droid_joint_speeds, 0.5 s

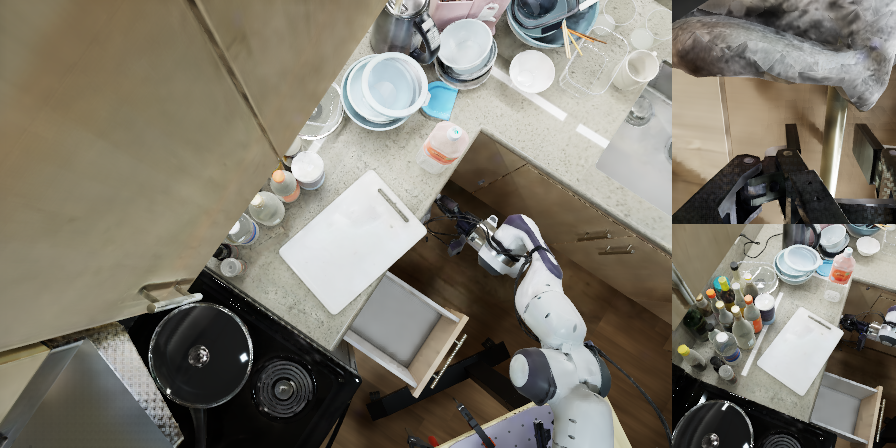R joints -34 91 15 -59 112 129 -70, 763 -189 -91, 91 34 -22, 20 11 97, 40. Camera 702 173 1436, 7 -3 -100, -44 -90 0

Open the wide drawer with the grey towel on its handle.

[0.00, 0.02, 0.00, 0.03, 0.00, 0.00, 0.01, 1.00]
